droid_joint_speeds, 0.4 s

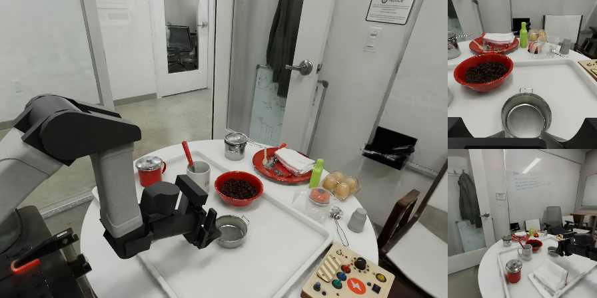R joints -1 144 52 73 6 2, 500 -22 69, 94 -12 -33, -13 -99 0, 52. Camera 158 -375 590, 63 60 -49, 70 -71 4

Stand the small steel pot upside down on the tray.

[0.00, 0.04, 0.04, 0.01, -0.01, 0.00, 0.30]
